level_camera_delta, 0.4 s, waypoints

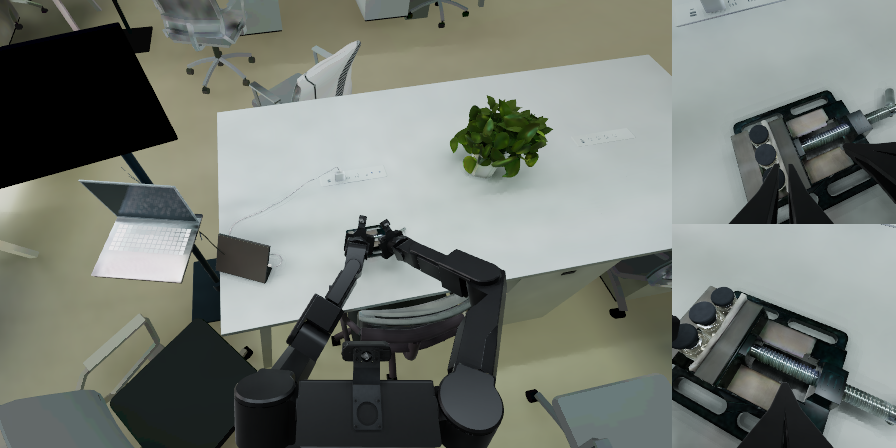R 152 1205 710, -45 64 62, 81 0 58, 0. L 78 1162 697, 15 66 74, 98 0 -20, 7. Camera 1257, -1 84 55, 100 1 0

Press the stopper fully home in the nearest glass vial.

R500500500 L496502502500500500501
